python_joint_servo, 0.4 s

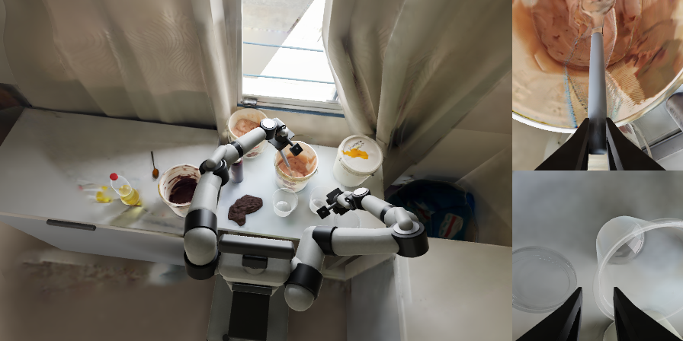R joints 12 128 -1 -137 -5 -12 -32, 332 -311 126, 11 10 -99, 76 63 15, 26. L joints -69 0 -61 -52 -19 -1 -79, 551 -61 208, 1 -6 -100, -75 66 -5, 13. Camera -164 -1 1346, 46 3 -89, 11 -99 2
right.servo_j([0.211, 2.234, -0.021, -2.393, -0.087, -0.208, -0.566])
right.gripper.move(0.026)
left.servo_j([-1.198, 0.000, -1.068, -0.908, -0.331, -0.020, -1.376])
left.gripper.move(0.013)

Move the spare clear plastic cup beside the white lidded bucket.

right.servo_j([0.265, 2.208, 0.020, -2.379, -0.104, -0.193, -0.575])
right.gripper.move(0.027)
left.servo_j([-1.202, -0.001, -1.068, -0.910, -0.329, -0.014, -1.379])
left.gripper.move(0.000)
